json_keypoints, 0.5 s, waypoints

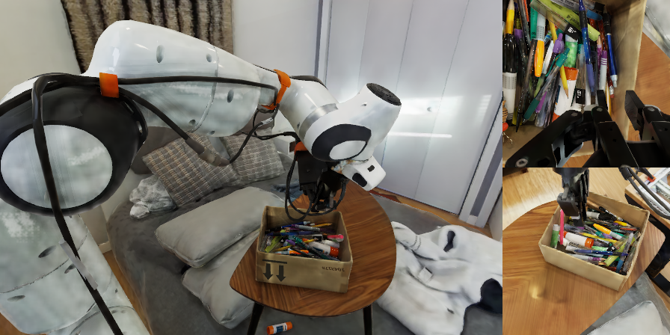R 511 -133 172, 16 37 -92, 80 49 34, 20. Camera -60 -333 586, 73 52 -45, 57 -82 -3
{"arm": {"points": [491.7, -176.9, 282.3, 494.9, -142.5, 165.6, 526.9, -123.1, 179.0]}}

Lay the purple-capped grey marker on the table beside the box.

{"arm": {"points": [512.6, -130.3, 175.8, 514.8, -96.1, 59.1, 547.4, -76.7, 72.3]}}
